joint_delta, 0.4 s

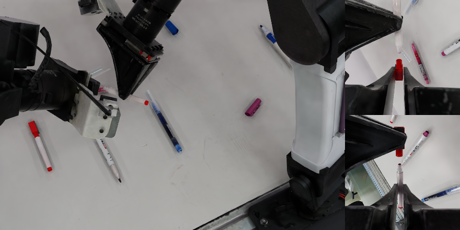R joints 16 109 81 -60 -48 -15, 283 -101 113, -17 73 -66, 46 -53 -71, 8. L joints -43 102 68 -14 25 97, 324 -46 113, 16 -72 -67, -45 55 -70, 12. Camera -116 13 703, 46 -23 -86, -45 -89 0

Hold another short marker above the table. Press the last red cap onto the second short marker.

R500500500501502500492 L489496493510490481488
